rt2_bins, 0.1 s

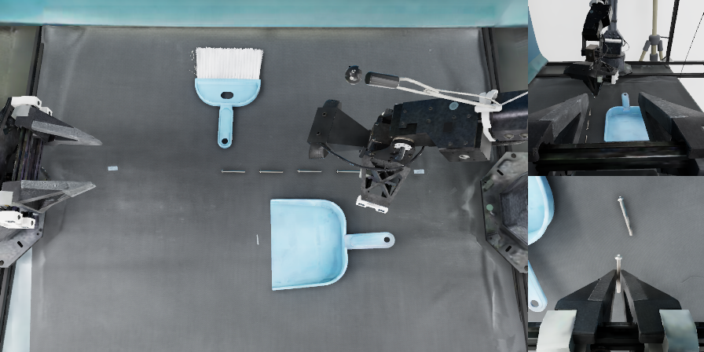R 57 -187 58, 0 -3 -100, 95 -30 0, 2. L -1 206 287, 0 -100 2, -100 0 1, 48. Camera -171 -11 815, 28 1 -96, 1 -100 -1

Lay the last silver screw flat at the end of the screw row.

0 132 122 122 128 129 149 255 128 128 128 128 128 128 58
